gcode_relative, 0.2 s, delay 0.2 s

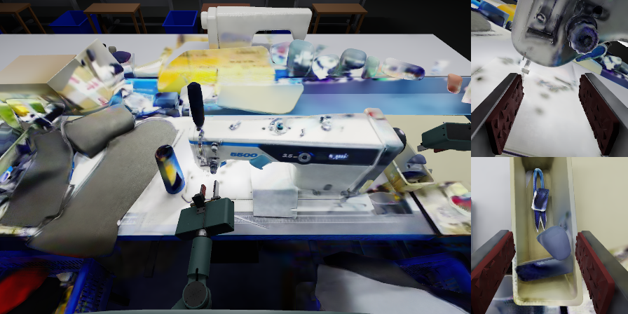R 612 -574 162, 46 -3 -89, -8 -100 -1, 38. L 515 79 90, 100 -2 -9, 3 -89 45, 36. Base. Camera 161 2 656, 64 0 -77, 1 -100 0

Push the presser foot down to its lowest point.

T1 G91 G1 X0.0 Y0.0 Z0.0 A0.0 B0.0 C0.0 S37.9
T2 G91 G1 X23.2 Y9.0 Z-20.5 A9.4 B2.8 C-0.6 S33.7
